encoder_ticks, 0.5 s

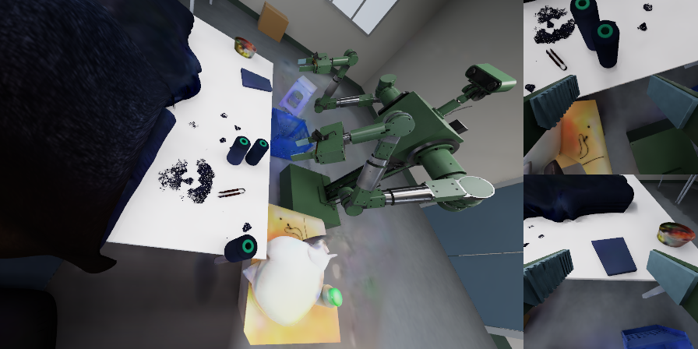R joints 137 -80 -83 -121 11 110 -1, 638 -365 214, 85 0 -53, 0 -100 0, 86. L joints -136 -88 115 -109 -18 117 -17, 694 272 168, 51 -16 -85, -31 -95 -1, 81. Torso joints 543. Base. Camera 982 658 495, -35 -55 -76, -90 -4 44
3608,1133,1103,674,2178,3304,2035,86,505,1043,3355,802,1843,3380,1849,81,543,0,0,2048

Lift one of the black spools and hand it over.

3608,1133,1103,675,2178,3304,2035,86,505,1043,3355,802,1843,3380,1849,80,543,25,2,2048
